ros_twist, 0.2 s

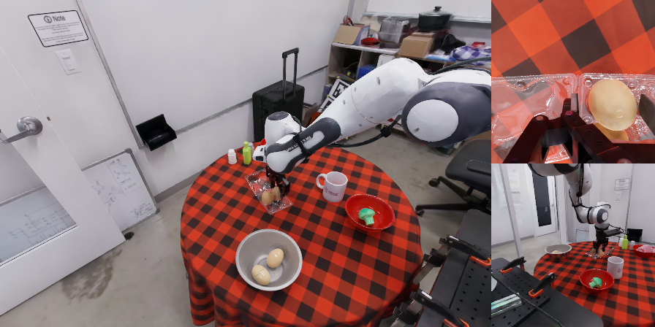R 731 -35 44, -1 0 -100, -96 28 1, 63. Camera 282 508 760, 59 -51 -63, -69 -72 -7

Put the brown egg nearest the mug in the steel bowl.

twist: {linear: {x: -0.003, y: -0.001, z: 0.002}, angular: {x: 0.00, y: 0.00, z: 0.00}}
gripper: {position: 0.063}
